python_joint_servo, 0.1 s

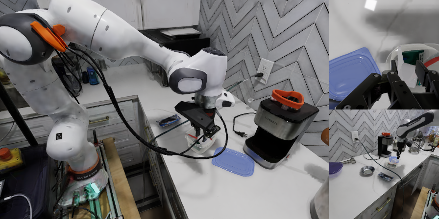R joints -13 -9 -11 -130 0 123 -36, 457 -196 107, 0 0 -100, -21 98 0, 35. Camera 116 -560 583, 36 74 -58, 89 -45 -2
arm.servo_j([-0.221, -0.161, -0.186, -2.266, -0.002, 2.138, -0.624])
arm.gripper.move(0.035)

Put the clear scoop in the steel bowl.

arm.servo_j([-0.221, -0.150, -0.192, -2.297, 0.001, 2.180, -0.630])
arm.gripper.move(0.034)
